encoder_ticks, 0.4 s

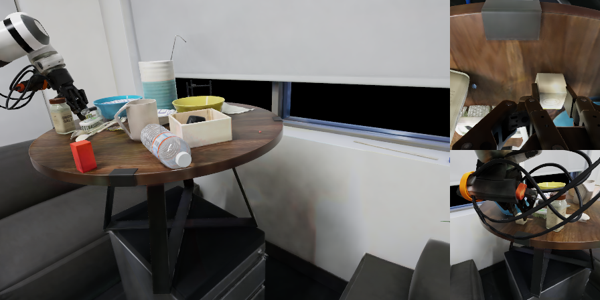R joints 30 13 13 -111 -30 115 116, 493 324 26, 22 -34 -91, 84 54 0, 31. Camera 75 -612 221, 74 56 -37, 59 -81 -4
2389,2194,2196,785,1703,3360,3368,31

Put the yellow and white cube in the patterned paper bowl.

2395,2155,2224,853,1732,3255,3338,0
